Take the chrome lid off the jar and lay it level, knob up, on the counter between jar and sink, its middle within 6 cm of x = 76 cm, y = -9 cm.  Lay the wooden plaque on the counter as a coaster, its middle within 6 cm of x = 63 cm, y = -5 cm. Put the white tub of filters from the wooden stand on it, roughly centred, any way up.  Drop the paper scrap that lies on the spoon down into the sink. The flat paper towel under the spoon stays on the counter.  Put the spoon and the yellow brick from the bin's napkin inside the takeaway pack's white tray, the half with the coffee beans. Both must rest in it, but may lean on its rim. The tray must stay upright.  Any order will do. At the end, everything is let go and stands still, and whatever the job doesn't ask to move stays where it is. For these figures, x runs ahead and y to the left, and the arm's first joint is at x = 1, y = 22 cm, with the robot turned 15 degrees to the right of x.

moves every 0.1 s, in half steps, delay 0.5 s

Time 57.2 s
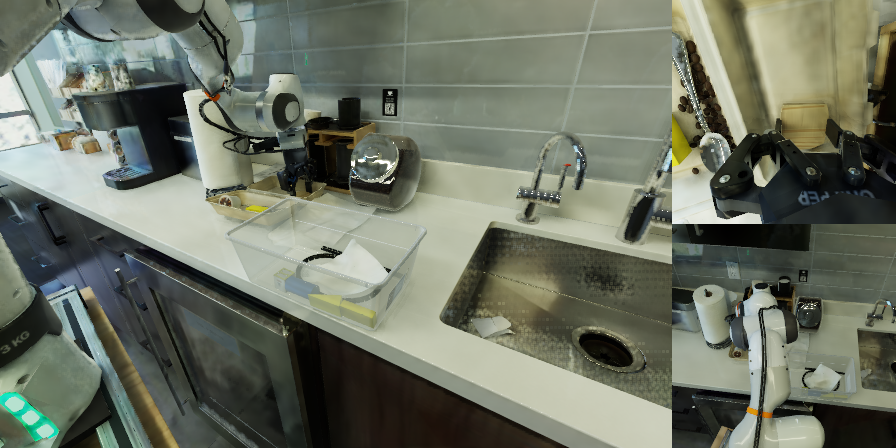C528 R470600490502600505566495575063e432478388

R502414490
R510384466497488499490
R516366438496478500490
R521384404492470502490
R523410381488466504490
R513444397488474504490
R508458395488472504490
R504462397490468503490
R500466420492472502490
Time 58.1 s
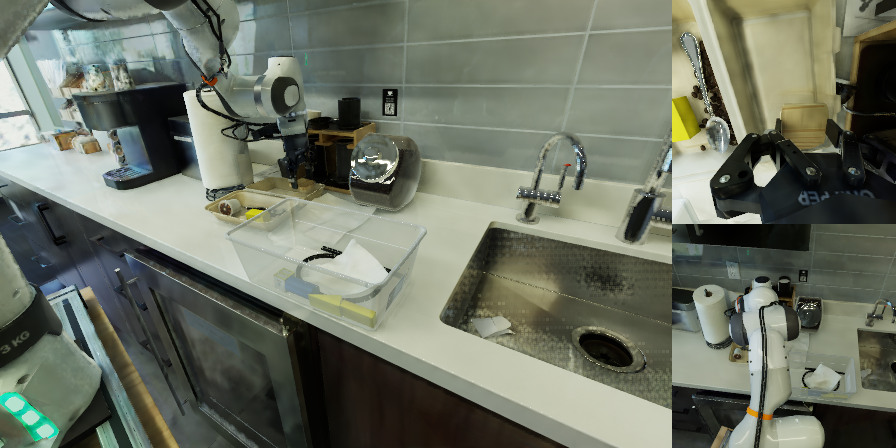C528 R472588490503600508561492579063e432471385

R507460416494470501490
R513456411495466498490
R522456402495462498490
R529454396495458498490
R535458395496456500490
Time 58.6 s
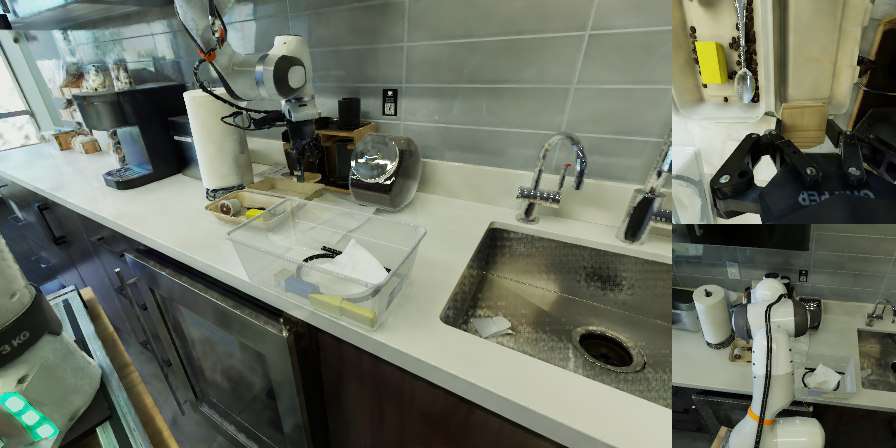C528 R477580475501600504548496588063e433458377

R540460397496454500490
R545466402497450499490
R549472406496450497490
R553478413498448496490
R555482419498446496490
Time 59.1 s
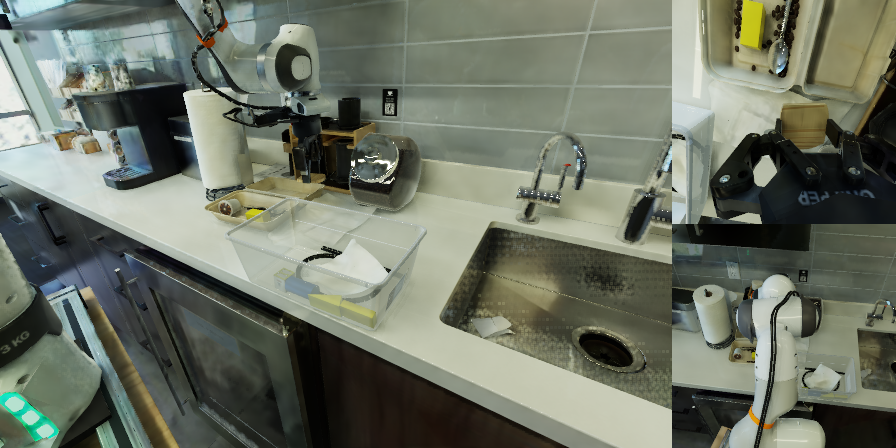C528 R482576461500600502529498596063e435451369

R560488423499446498490
R564490426499446498490
R566492431499446498490
R567494433498446496490
R570498438498450496490
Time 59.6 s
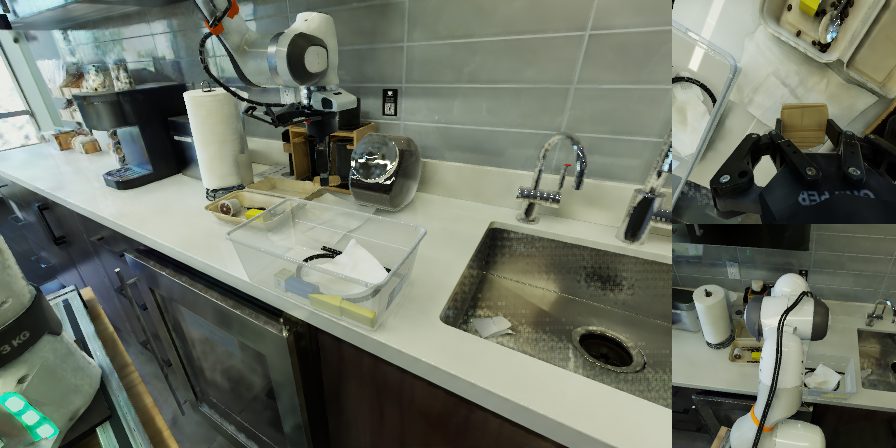C528 R493573446499600501501499600063e438445361

R570504443498452496490
R573512450497456499490
R576520455497460499490
R582528463497466499490
R587534472499470498490
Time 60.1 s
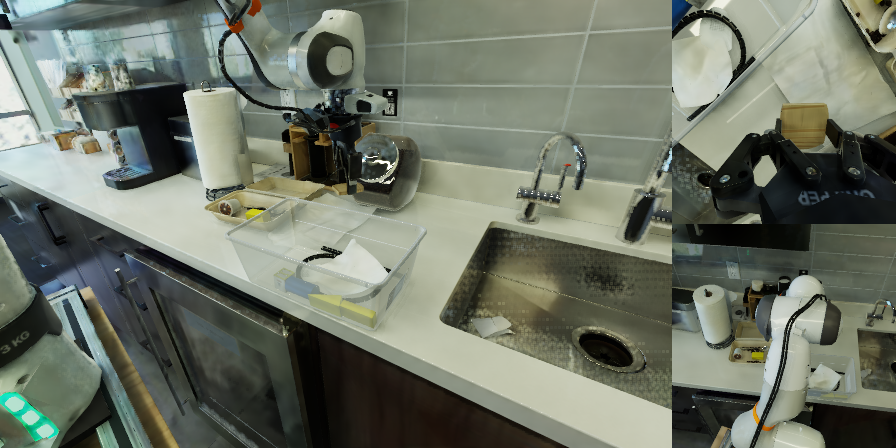C528 R506574434499600501470499595063e444444356

R590540479499474498490
R591544486499478498490
R593546489498480496490
R594548491498482496490
R590554493497484499490
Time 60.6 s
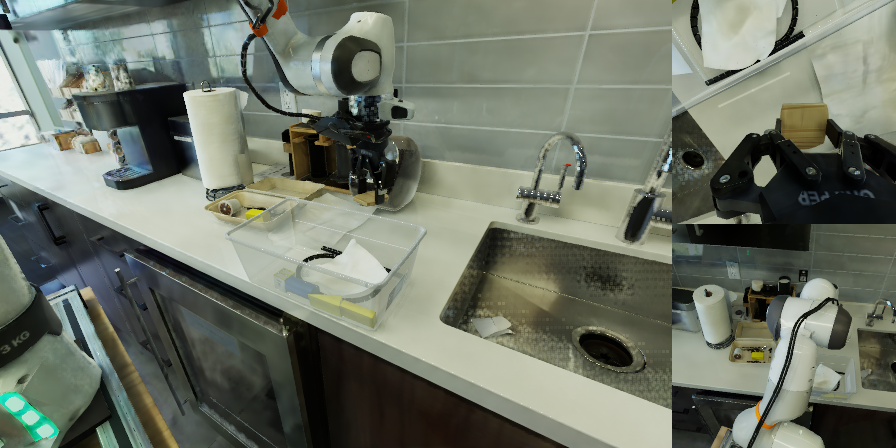C528 R518577423499600501449499586063e449446353

R582556495497484499490
R564544497497488499490
R543544501497490499490
R527542504497492499490
R521538505497494499490
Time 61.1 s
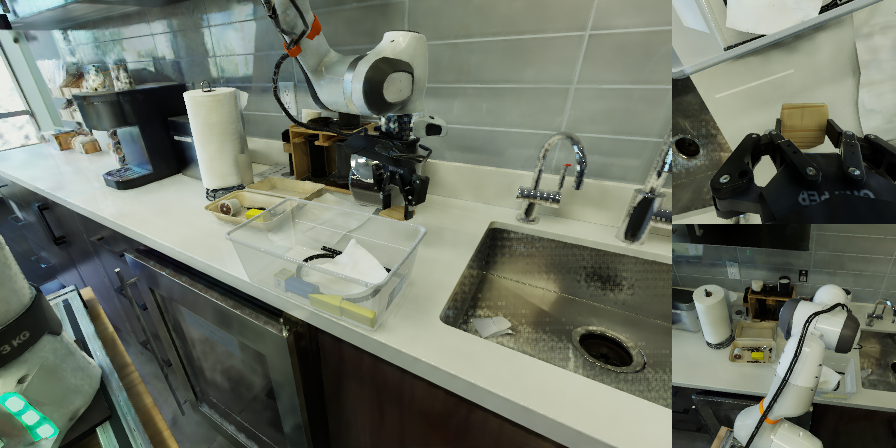C528 R533585419499600501440499580063e458454354

R519534506496494497490
R518526504498494496490
R514520502498494496490
R511516499
R508514498
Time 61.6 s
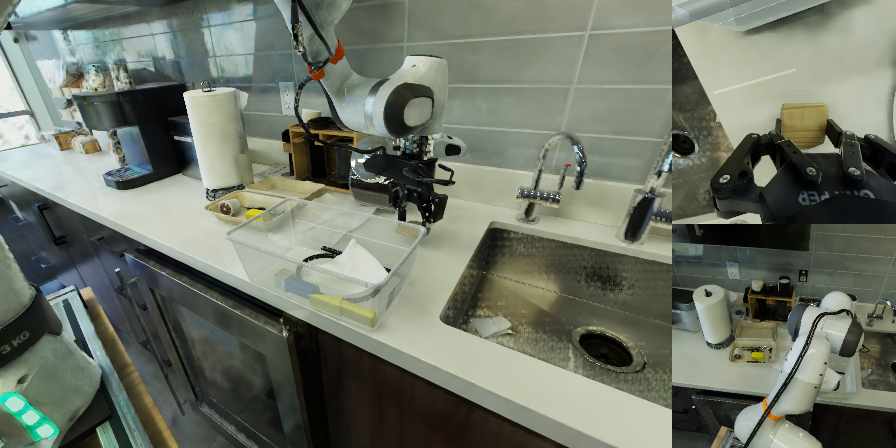C528 R540595417499600501437498577063e464463355

R507512496
R505514493
R506510495
R506504495
R505504493
